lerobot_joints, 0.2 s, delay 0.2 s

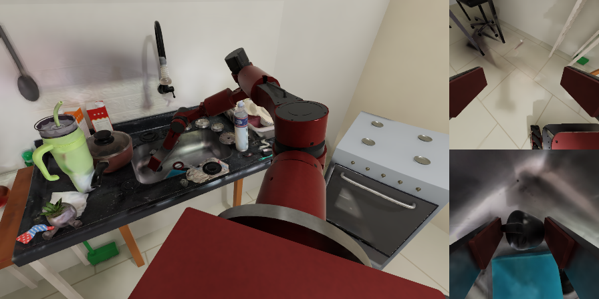R joints -9 31 -22 -69 90 30 12, 611 -648 -64, 50 2 -87, 4 -100 0, 49. L joints -66 -89 107 -128 18 56 -16, 470 417 -130, 76 -1 -65, 0 -100 2, 92. Torso joints 569. Base. Head -69 37. Camera 52 -54 606, 28 -75 -60, -93 -36 1
{"right_j1.pos": -9.5, "right_j2.pos": 31.1, "right_j3.pos": -22.1, "right_j4.pos": -69.4, "right_j5.pos": 89.6, "right_j6.pos": 30.3, "right_j7.pos": 12.3, "right_grip.pos": 53, "left_j1.pos": -66.0, "left_j2.pos": -89.4, "left_j3.pos": 106.5, "left_j4.pos": -127.7, "left_j5.pos": 18.1, "left_j6.pos": 56.4, "left_j7.pos": -16.3, "left_grip.pos": 100, "t1.pos": 569.2, "forward.pos": 0.0, "left.pos": 0.0, "turn_left.pos": 0.0, "pan.pos": -68.8, "tilt.pos": 37.2}

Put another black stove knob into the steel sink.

{"right_j1.pos": -12.2, "right_j2.pos": 32.2, "right_j3.pos": -22.0, "right_j4.pos": -67.6, "right_j5.pos": 89.7, "right_j6.pos": 28.1, "right_j7.pos": 12.1, "right_grip.pos": 7, "left_j1.pos": -66.0, "left_j2.pos": -89.4, "left_j3.pos": 106.5, "left_j4.pos": -127.7, "left_j5.pos": 18.1, "left_j6.pos": 56.4, "left_j7.pos": -16.3, "left_grip.pos": 100, "t1.pos": 569.2, "forward.pos": 0.0, "left.pos": 0.0, "turn_left.pos": 0.0, "pan.pos": -68.7, "tilt.pos": 37.2}
